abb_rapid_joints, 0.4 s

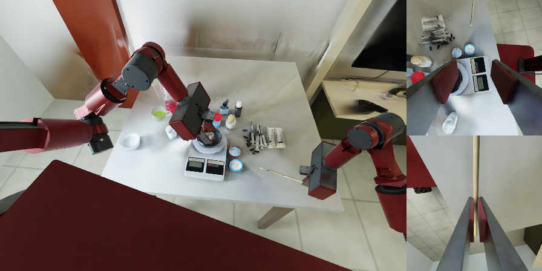R joints 147 -75 -129 -88 48 122 -43, 461 -237 62, 3 0 -100, 100 -4 3, 5. L joints -128 -80 143 -122 -52 100 6, 443 125 205, 2 -50 -87, -100 -6 1, 45. Torso joints 568. Base. Head 20 54. Camera 93 23 711, 55 19 -82, 34 -94 1
T_ROB_R: MoveAbsJ [147.0,-75.0,-129.1,-87.9,47.9,121.9,-43.2], vmax, fine, tool0;
T_ROB_R: g_MoveTo 4.6;
T_ROB_L: MoveAbsJ [-127.5,-80.2,142.6,-122.2,-52.2,100.0,6.4], vmax, fine, tool0;
T_ROB_L: g_MoveTo 44.6;
Set_torso [568.4];
Set_base [0.0,0.0,0.0];
Set_head [19.5,54.4];

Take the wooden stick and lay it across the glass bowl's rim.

T_ROB_R: MoveAbsJ [148.2,-77.4,-129.3,-87.6,47.5,123.0,-41.9], vmax, fine, tool0;
T_ROB_R: g_MoveTo 0.0;
T_ROB_L: g_MoveTo 44.5;
